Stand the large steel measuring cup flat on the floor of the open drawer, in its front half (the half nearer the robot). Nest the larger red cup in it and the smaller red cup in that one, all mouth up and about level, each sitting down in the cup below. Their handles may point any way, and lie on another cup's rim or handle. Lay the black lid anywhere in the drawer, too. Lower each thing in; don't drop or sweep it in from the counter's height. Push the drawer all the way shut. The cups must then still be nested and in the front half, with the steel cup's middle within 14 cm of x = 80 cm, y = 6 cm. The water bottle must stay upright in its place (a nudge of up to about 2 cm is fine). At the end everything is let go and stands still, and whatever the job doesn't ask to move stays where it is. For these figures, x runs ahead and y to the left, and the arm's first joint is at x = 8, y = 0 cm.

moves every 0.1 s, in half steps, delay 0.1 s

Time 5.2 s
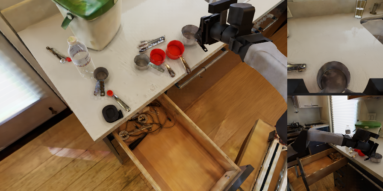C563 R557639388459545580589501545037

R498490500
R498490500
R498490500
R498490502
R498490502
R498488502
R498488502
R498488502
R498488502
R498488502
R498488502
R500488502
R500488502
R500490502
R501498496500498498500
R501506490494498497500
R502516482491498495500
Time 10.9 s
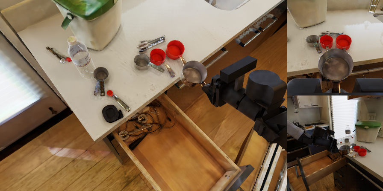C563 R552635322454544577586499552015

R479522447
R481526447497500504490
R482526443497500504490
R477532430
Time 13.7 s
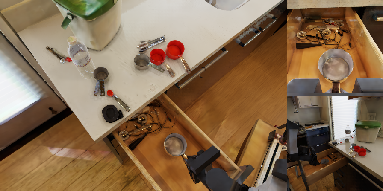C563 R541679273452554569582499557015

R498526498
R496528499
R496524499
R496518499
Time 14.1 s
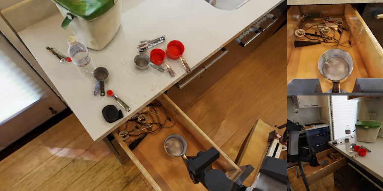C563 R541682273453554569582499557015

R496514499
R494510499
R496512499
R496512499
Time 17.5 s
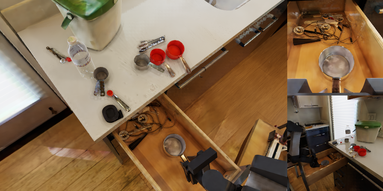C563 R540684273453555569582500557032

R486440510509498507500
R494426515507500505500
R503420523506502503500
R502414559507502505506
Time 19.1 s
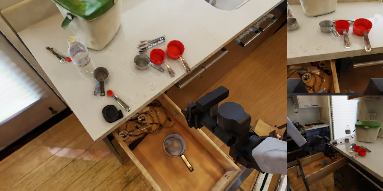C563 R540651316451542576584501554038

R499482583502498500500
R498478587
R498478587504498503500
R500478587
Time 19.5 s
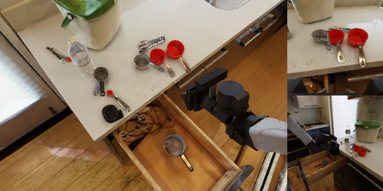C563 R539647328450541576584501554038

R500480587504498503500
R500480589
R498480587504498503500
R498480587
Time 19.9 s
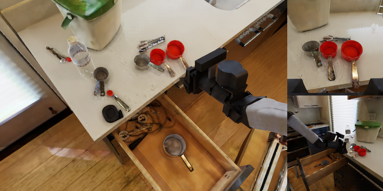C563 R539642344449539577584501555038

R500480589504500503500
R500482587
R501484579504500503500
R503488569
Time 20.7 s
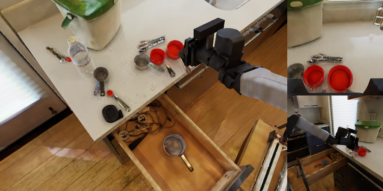C563 R538635363448535578583501555038

R508526529500502500500
R509522525
R509518521
R507516519
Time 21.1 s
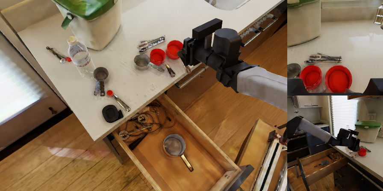C563 R538638365448536578583501555038

R505520519
R506524517
R508522515
R508514513
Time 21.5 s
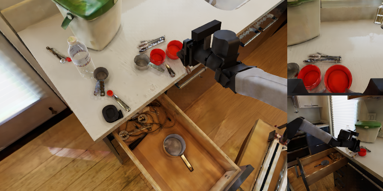C563 R538640366448535578583501555038

R508508513
R508508513
R508508513
R508508513
R507508511
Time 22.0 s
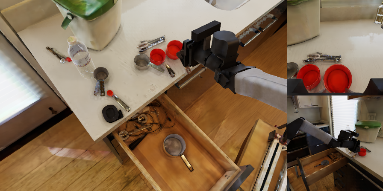C563 R538641367448535578584501555038

R505504507
hold
R498496502
R498498502
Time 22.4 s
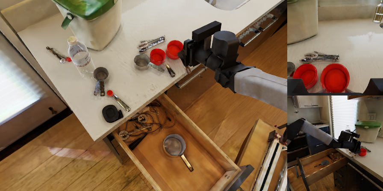C563 R539642368449535578584501554038

hold
hold
hold
hold
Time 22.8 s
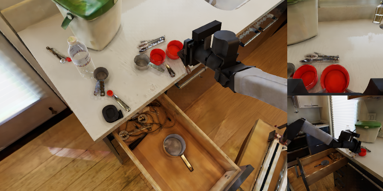C563 R539641368449535579584501554038

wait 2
R503512492496500497500
R506524487491500495500
R509538477483500490500
R512550469478498487500
R512542473482498487500
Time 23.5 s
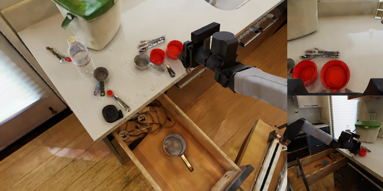C563 R540645366450541576584501555038

R509532479487498490500
R506524485491500493500
R506520487493500495500
R506516489493500495462
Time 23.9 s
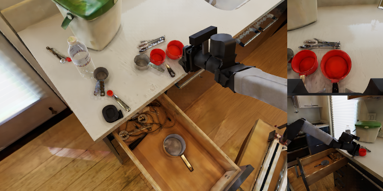C563 R541649363451548573583501555038

R503514490494500497462
R503510492496500497477
R503508494496500497488
R503508494496500497488
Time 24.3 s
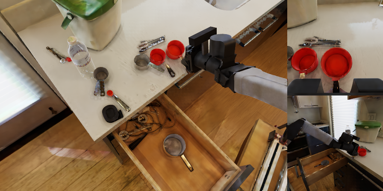C563 R541650363451549572583501556012

R503508494496500497488
R500474498502502502490
R498442502507502505490
R502424498507504505490
R506404497509504507490
R521388481509508505490
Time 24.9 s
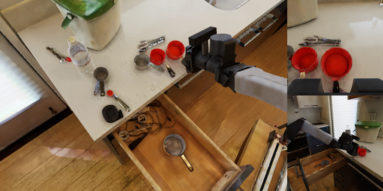C563 R541650362451550572583501556012

R533374464511512506490
R533386440509512505490
R528410427507512505490
R521436418505510505490
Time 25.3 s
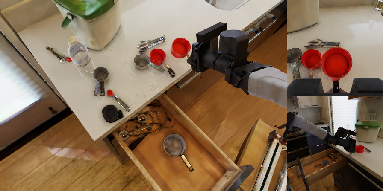C563 R546638354453549573584501554012

R512456413504508503490
R503464409502506502490
R494462410504504503490
R492460412505504505490
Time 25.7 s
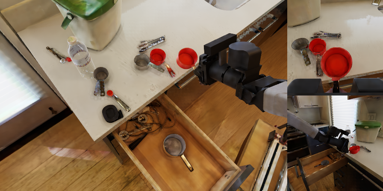C563 R548639339455553572585501552012

R494464414505504505490
R494468414503504505490
R491480416502504502490
R491490418500504502490
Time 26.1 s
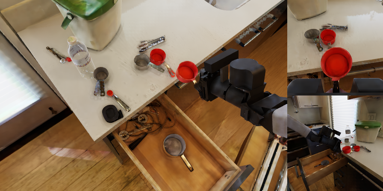C563 R546639325456556570585500553012

R491498418500504502490
R496490443501506504490
R496492443502506502490
R495494437502506502490
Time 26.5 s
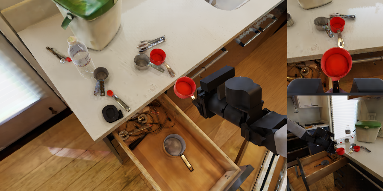C563 R545643314457560567584500554012

R491502422500504502490
R492496442
R496496445499504504490
R496500441500506502490
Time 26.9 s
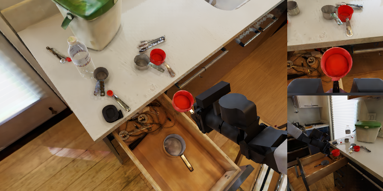C563 R544648303457563564583500555012

R492506424498504502490
R492504438
R496508441498506502490
R498512439498508502490
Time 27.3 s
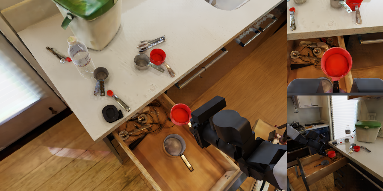C563 R542652292458568561582500557012

R496518427496506501490
R498512443498506502490
R499518449498508502490
R498522453498508502490
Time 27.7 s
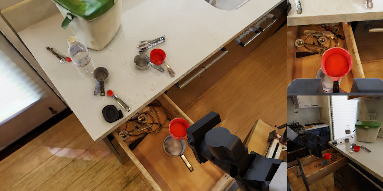C563 R541658282460572557582500557012

R501532450496508501490
R504534458496508501490
R508538471496508501490
R509536479498508500490
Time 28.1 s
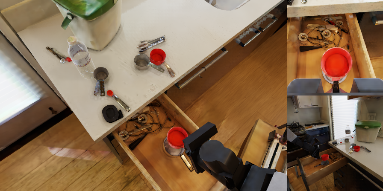C563 R540663275461573556582501557012

R508532485498506500490
R506526485
R506520487
R508514489
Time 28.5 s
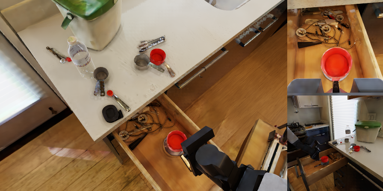C563 R540667274462574555582501557012

R507514491
R507516491
R507518491
R510516489
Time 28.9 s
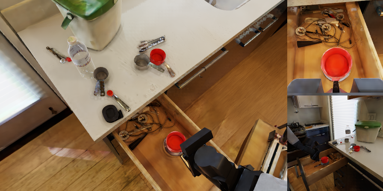C563 R539670274462574555583501556012

R509508491
R507502493
R505500493
R505500493
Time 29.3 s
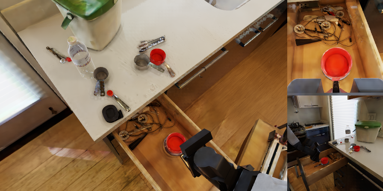C563 R540671274462574555583501556012

R505500493
R505500495
R502496498
R498494502
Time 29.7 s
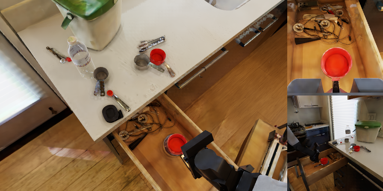C563 R541672273463574555583501555012

R498494502
R498494502
R498494502
R498494502
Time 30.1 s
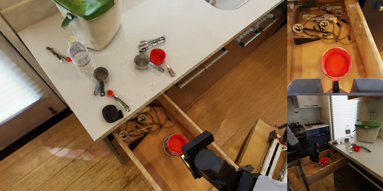C563 R541672273463574556584501555012

R498494502
R498494502
R498494502
R498496502
hold
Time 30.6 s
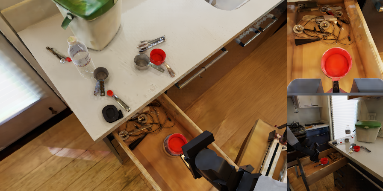C563 R541672273462574556584501555012

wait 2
R495500503
R493500507
R493500507
R493500507
R493500507
R493500507
R493500507
R493500507
R491500507
R493500505
R498504502
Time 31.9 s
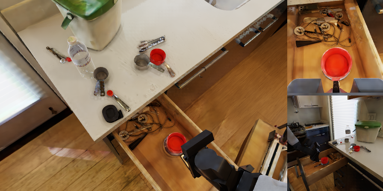C563 R539670274461573557584502555012

R503508496
R503508494
R503506496
hold
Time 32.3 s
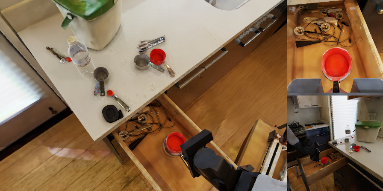C563 R540671274462573556584501555012

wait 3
R500504500
R500508502
R500520502498502500490
R499526504
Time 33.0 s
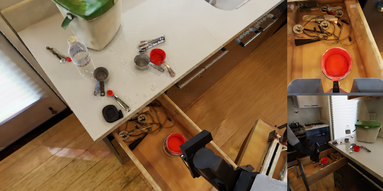C563 R540673273463574556584501555012

R499532504
R499532504
R502530502
R504528501
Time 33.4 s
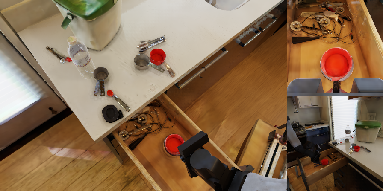C563 R539679274463574555584501555012

R504520501
R504516501
R504508501498502500518
R504504501498502500518
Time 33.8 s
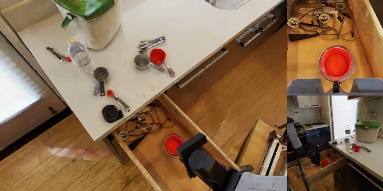C563 R539681274463574555584501555013

R502502500498502500517
R506504499
R506504499
R506504499
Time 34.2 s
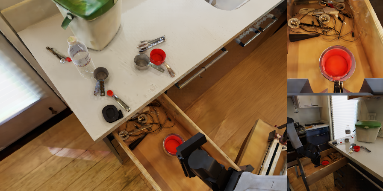C563 R539681274463574555583501555030

R506504499
R499490506504500503500
R492476511507498505500
R494460511507498505500
R496442512509498505500
R496416526511496508500
R498400540513496510500
R494398572517496510508
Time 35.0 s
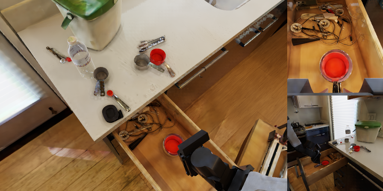C563 R540675275462574556583501555030

R482396598518494515508
R473408603520490513500
R475418593518488513500
R477430580515488508500
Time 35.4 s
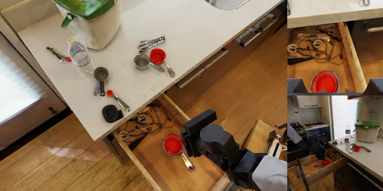C563 R539661292459567562584501554038

R483450552511490506500
R483454552511490506500
R484458558509490505500
R484452574511492506500
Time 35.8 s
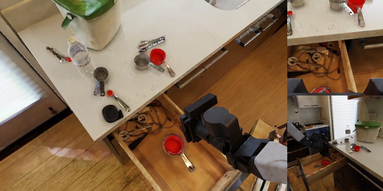C563 R537655300456563563583502556038

R486464555510492503500
R487472553508492503500
R486476559506490503500
R488470575508492503500
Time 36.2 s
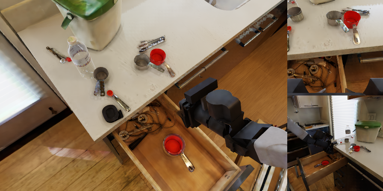C563 R535649312452559565581502558038

R487462581512492504500
R483460580511490506500
R481464576509490505500
R483468576510490503500
